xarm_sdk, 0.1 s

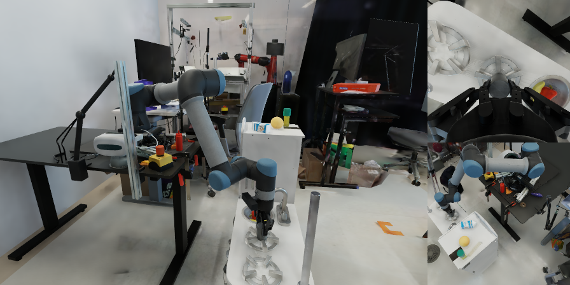R 687 -282 339, 0 0 -100, -47 88 0, 40. Camera 642 -1108 974, -18 93 -31, 98 19 0
arm.set_servo_cartesian([686.8, -282.4, 338.9, 179.9, -0.2, -152.1])
arm.set_gripper_position(404)

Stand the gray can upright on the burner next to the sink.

arm.set_servo_cartesian([686.8, -282.4, 334.7, 179.8, -0.2, -152.1])
arm.set_gripper_position(4)
